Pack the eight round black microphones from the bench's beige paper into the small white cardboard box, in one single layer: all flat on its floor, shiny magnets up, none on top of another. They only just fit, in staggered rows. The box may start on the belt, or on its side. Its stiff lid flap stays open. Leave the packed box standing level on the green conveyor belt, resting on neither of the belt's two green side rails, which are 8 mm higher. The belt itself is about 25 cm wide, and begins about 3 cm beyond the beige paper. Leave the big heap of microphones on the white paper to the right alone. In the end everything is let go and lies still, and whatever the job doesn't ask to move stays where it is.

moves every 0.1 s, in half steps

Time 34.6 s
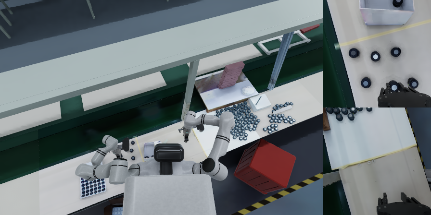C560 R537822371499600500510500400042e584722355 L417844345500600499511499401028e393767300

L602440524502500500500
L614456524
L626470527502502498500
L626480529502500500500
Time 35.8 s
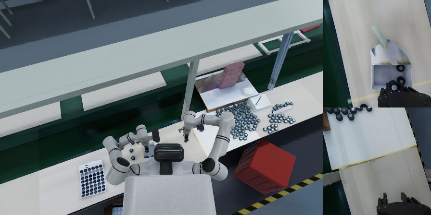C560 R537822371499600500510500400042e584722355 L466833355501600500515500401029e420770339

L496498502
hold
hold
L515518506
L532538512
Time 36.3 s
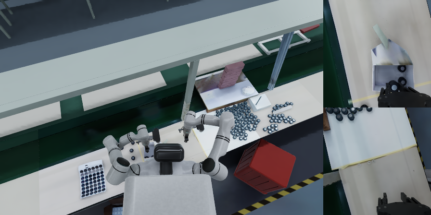C560 R537822371499600500510500400042e584722355 L468835356500600500516500401029e421770339

L542552513500502500500
L540558513
L528558511
L515552510
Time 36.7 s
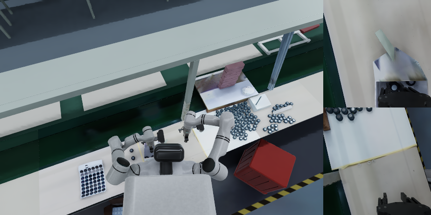C560 R537822371499600500510500400042e584722355 L474847358500600500515500401029e426773339

L507538505
L504526501
L502514500500502500514
L500508498500502500506
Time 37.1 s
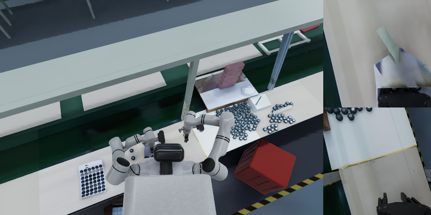C560 R537822371499600500510500400042e584722355 L475851359500600500514500401034e427774338

L500490498
L500478500
L501480492500500500474
L502492482500500500474
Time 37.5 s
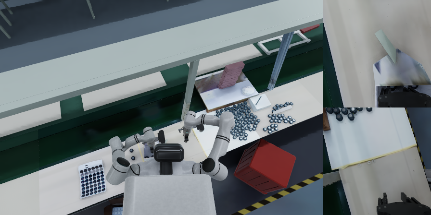C560 R537822371499600500510500400042e584722355 L475848358500600500514500401020e427774338

L503502471498500500480
L502506468500500502494e495504495
L503512473e495504495
L502516486
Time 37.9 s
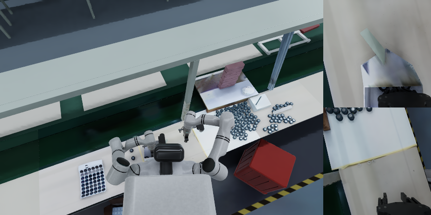C560 R537822371499600500510500400042e584722355 L476850353500600500514500401004e427775337

L500522496
L500524498
L499516508498500500505
L500506516
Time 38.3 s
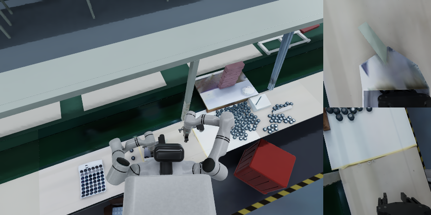C560 R537822371499600500510500400042e584722355 L475853353499600500514500401006e427776336

L503496524500500498510
L503494526500500498507
L501496522500498500505
L500496516
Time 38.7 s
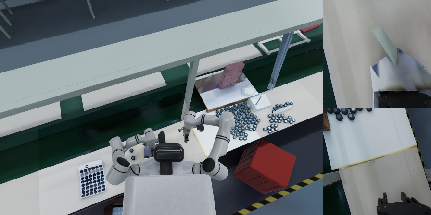C560 R537822371499600500510500400042e584722355 L476853358500600500514500401014e427774338

L501498508
hold
hold
hold
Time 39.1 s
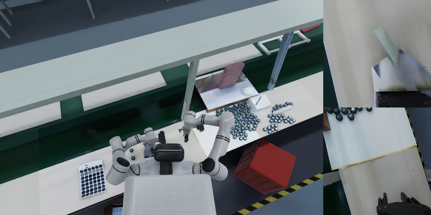C560 R537822371499600500510500400042e584722355 L476853358500600500514500401014e428774339

L500470496500500500528
L497442492500500500528
L493420491502502500519
L487412490502502498505
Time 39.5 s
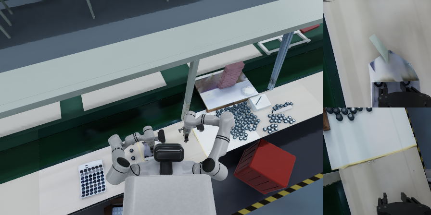C560 R537822371499600500510500400042e584722355 L475840357501600500514500401041e425771340

L457442479
L428474469502500498500
L394502455500498498500
L377512451500498496500
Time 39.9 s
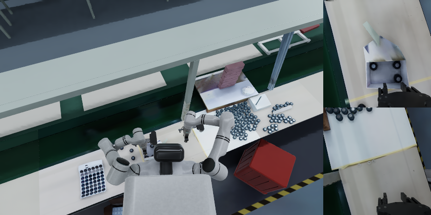C560 R537822371499600500510500400042e584722355 L461835350504600501512501401042e411769331

L364518444498496496500
L362518442500494496500
L363522434500494498500
L364524426498494498500
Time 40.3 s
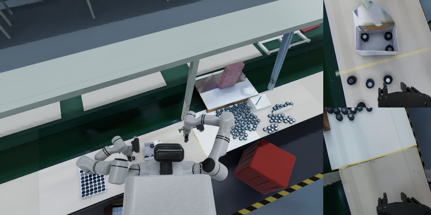C560 R537822371499600500510500400042e584722355 L435839339508600502512501401042e390762304

L380532428498496496500
L389538435498494498500
L429528450498494498500
L461516464
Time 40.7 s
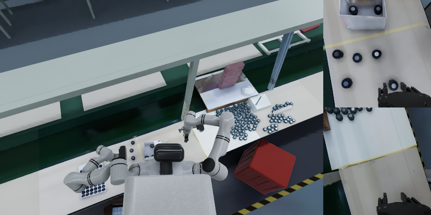C560 R537822371499600500510500400042e584722355 L417845329510600502513500401042e386752282

L488506483
L493502493
Le505508493
Le505508493
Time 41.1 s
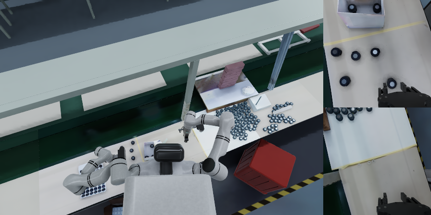C560 R537822371499600500510500400042e584722355 L416845328510599502514500401042e386751280

L501502496
hold
hold
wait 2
L500516500
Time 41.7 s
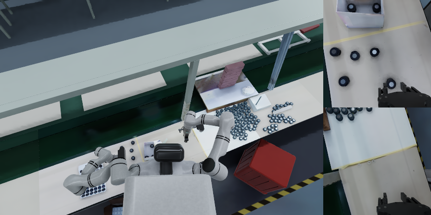C560 R537822371499600500510500400042e584722355 L416846327510599501514500401042e387752279

L500530500
L502532498
L504526500
L502520502
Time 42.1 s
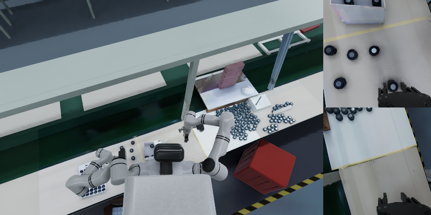C560 R537822371499600500510500400042e584722355 L416851327510600501514500401042e388755279

L502516502
L502510502500500500481
L502506502500500498481
L502502502500500498487
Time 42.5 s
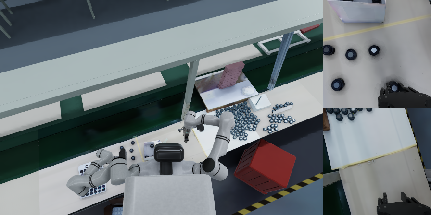C560 R537822371499600500510500400042e584722355 L416853327510599501514500401029e389757279

L502500500500500500495
hold
hold
L502500500500500500506
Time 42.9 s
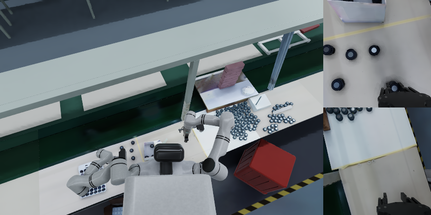C560 R537822371499600500510500400042e584722355 L416853327510599501514500401029e388756279

L500500500
L505482505
L507462509
L536442530500500502500
L560432545501500506500
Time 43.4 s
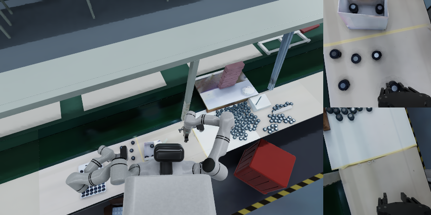C560 R537822371499600500510500400042e584722355 L421845330509600500516499401029e388757286

L593442567503504506500
L604460572501502506500
L618470574501504506500
L621476570503506506500
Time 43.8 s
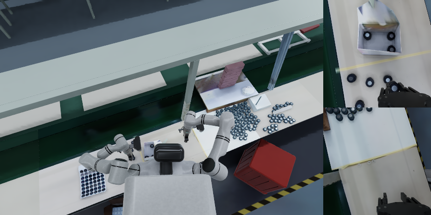C560 R537822371499600500510500400042e584722355 L441837343504600500518499402029e396765314

L621480564503506506500e608536638
L618482560501504506500
L596484547
L573486535500502502500
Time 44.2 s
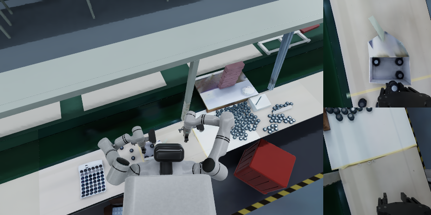C560 R537822371499600500510500400042e584722355 L462834354501600500517500401029e414769336

L537492520
L524496511e515482524
L506498503e500484514
L500498504
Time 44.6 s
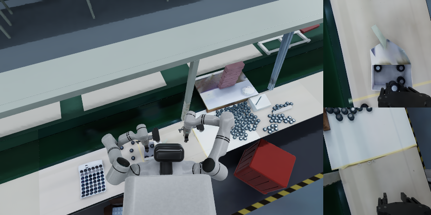C560 R537822371499600500510500400042e584722355 L466833356500600500516500401029e419767340

hold
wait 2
L497522504
L497544508500502500500
L493558511
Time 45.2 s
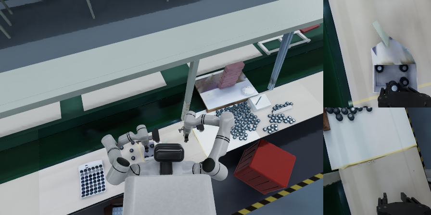C560 R537822371499600500510500400042e584722355 L466839357500600500515500401029e418768339

L495560511
L493554507
L495546505
L496532502
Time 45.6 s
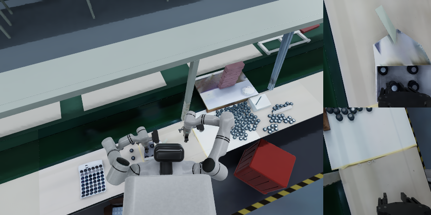C560 R537822371499600500510500400042e584722355 L464849359500600500515500401029e417771336

L498522500
L500512500500500500514
L498506500500500500506
L500492500
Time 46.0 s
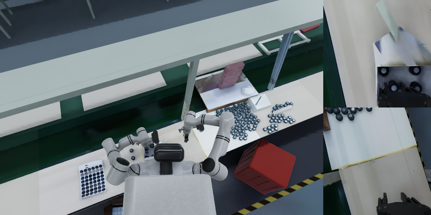C560 R537822371499600500510500400042e584722355 L464851358500600500515500401036e417772335

L498482500
L503484492500500500474
L504492483500500500474
L507500473500500500480
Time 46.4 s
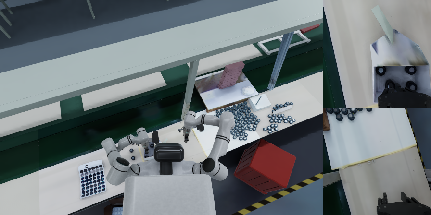C560 R537822371499600500510500400042e584722355 L465849356500600500516500401010e417772335

L508506467500500500494
L507512475
L504516485
L501520496
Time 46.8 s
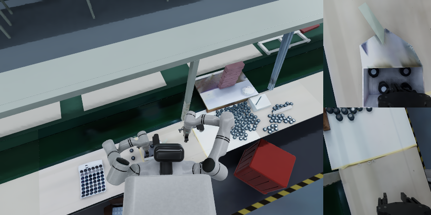C560 R537822371499600500510500400042e584722355 L466851352500600500515500401004e417774333

L500524498
L497514508
L498504516
L497498525500500500510
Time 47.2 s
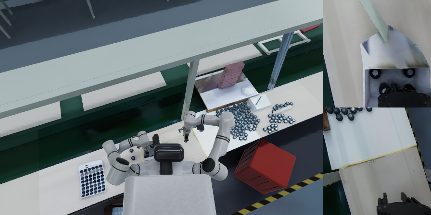C560 R537822371499600500510500400042e584722355 L466854354500600500515499401005e418774333

L495496527502500500510
L497494523502500500508
L498496518
L499498510
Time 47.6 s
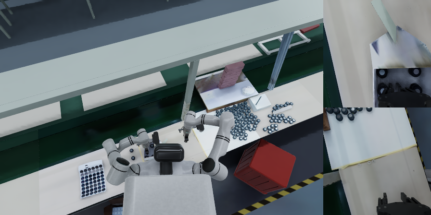C560 R537822371499600500510500400042e584722355 L465853358500600500515500401014e418773334

L499498504
hold
hold
hold
L506474499500500500528
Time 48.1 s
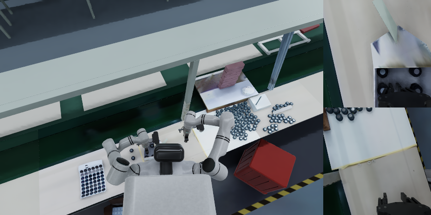C560 R537822371499600500510500400042e584722355 L465852358500600500515500401019e418772335

L509448495500500500528
L509424493500500500519
L503414492500500502505
L476438485
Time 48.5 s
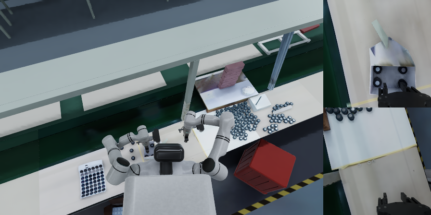C560 R537822371499600500510500400042e584722355 L466838356501600500515500401042e417769338

L450466474
L410500459
L391520451
L391540449
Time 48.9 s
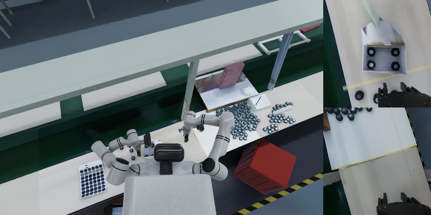C560 R537822371499600500510500400042e584722355 L450838348500600501514501401042e404767328

L404550455
L436544470
L459534481
L485518492
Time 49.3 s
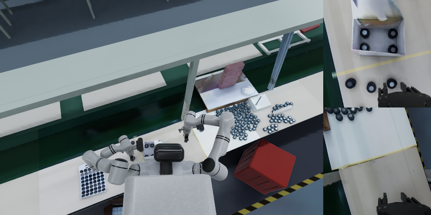C560 R537822371499600500510500400042e584722355 L439845343500600500515500401042e395766314

L491506495
hold
hold
L498520500
L498540500
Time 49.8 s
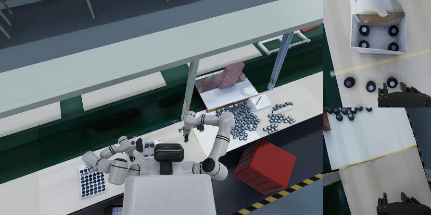C560 R537822371499600500510500400042e584722355 L438848343500600500515501401042e395767313

L500538498
L502528500
L502516500500500498481
L502508498500500500481
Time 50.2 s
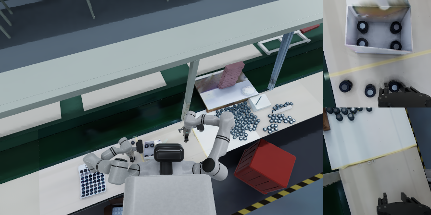C560 R537822371499600500510500400042e584722355 L438853343500600500515500401034e396769311

L500502498500500500487
L500502500500500500494
L500502500500500500494
L500500500500498500494
L504474501498500500504
L508448503
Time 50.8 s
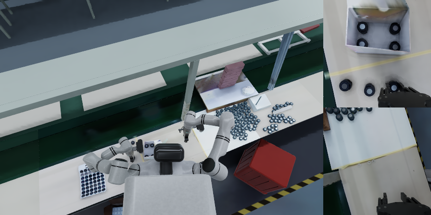C560 R537822371499600500510500400042e584722355 L439850342500600500516500401030e397768313

L526422513
L538410517
L575428535502506500500
L602452544502508500500
